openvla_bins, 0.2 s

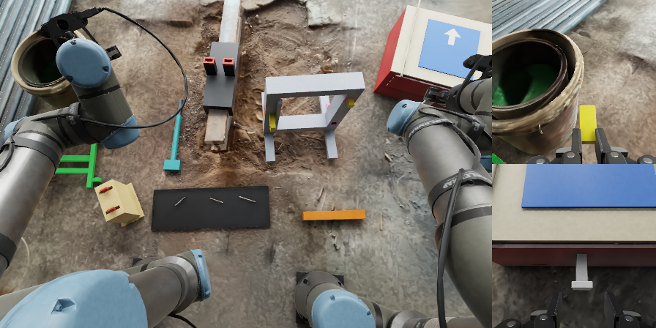R 563 -186 749, 21 -20 96, 94 32 -13, 42. L -397 -271 672, -43 -37 83, 83 -53 20, 15. Camera 831, -4 -27 -96

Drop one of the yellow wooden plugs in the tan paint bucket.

128 128 128 128 128 128 122 85 116 136 123 135 122 0
